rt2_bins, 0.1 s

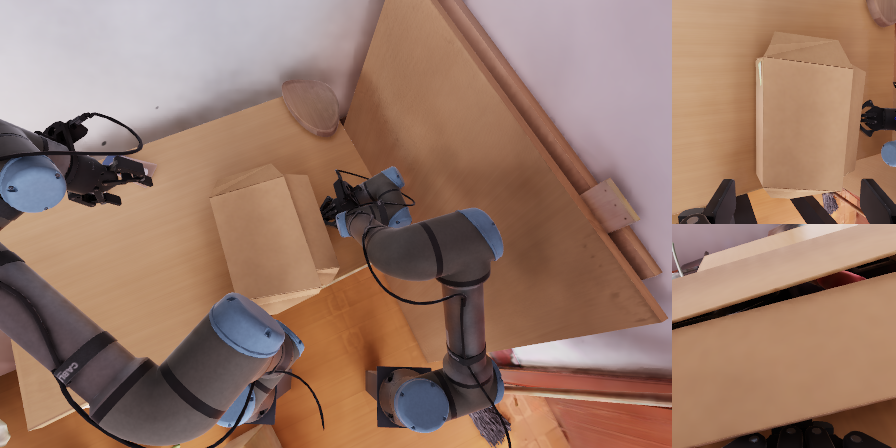R 533 58 790, -32 83 -46, 95 24 -22, 1. L 435 434 1220, 14 -34 -93, 36 -86 37, 88. Camera 101 -6 1986, 34 -1 -94, 3 -100 1

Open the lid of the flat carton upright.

0 128 129 146 128 128 128 254 128 128 128 128 128 128 0
